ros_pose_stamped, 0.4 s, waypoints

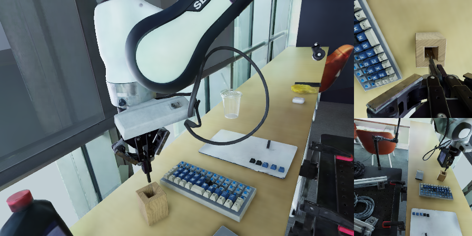R 669 278 148, 4 -3 -100, 40 92 -1, 8. Camera 352 557 450, 56 -72 -41, -81 -57 -9
pose: {position: {x: 0.6688, y: 0.2784, z: 0.1478}, orientation: {x: 0.203, y: 0.979, z: -0.010, w: 0.021}}
gripper: {position: 0.0077}

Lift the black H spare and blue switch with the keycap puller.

pose: {position: {x: 0.6565, y: 0.2698, z: 0.2078}, orientation: {x: 0.200, y: 0.980, z: -0.004, w: 0.015}}
gripper: {position: 0.0000}
